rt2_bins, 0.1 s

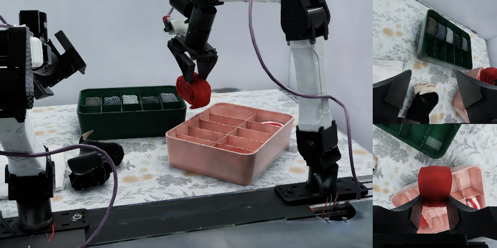R 333 -96 187, 40 15 -91, 41 -91 3, 42. L 324 234 209, 91 -21 -36, 1 -85 53, 89. Camera -862 207 539, 91 -21 -36, -23 -97 0

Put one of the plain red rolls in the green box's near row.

0 144 140 128 134 123 108 142 128 128 128 128 128 128 0
